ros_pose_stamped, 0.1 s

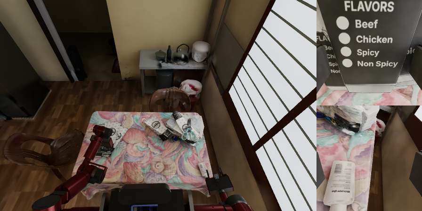R 289 -444 139, 93 -2 -36, 9 -96 28, 78. L 517 373 51, -2 3 -100, -15 -99 -2, 73. Camera -53 -28 1258, 64 -3 -76, -2 -100 2
right_pose: {position: {x: 0.2891, y: -0.4440, z: 0.1389}, orientation: {x: 0.816, y: 0.117, z: 0.558, w: 0.092}}
right_gripper: {position: 0.0778}
left_pose: {position: {x: 0.5166, y: 0.3730, z: 0.0507}, orientation: {x: -0.997, y: 0.074, z: 0.013, w: 0.013}}
left_gripper: {position: 0.0733}

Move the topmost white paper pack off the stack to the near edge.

right_gripper: {position: 0.0776}
left_pose: {position: {x: 0.5166, y: 0.3730, z: 0.0489}, orientation: {x: -0.997, y: 0.074, z: 0.013, w: 0.013}}
left_gripper: {position: 0.0714}
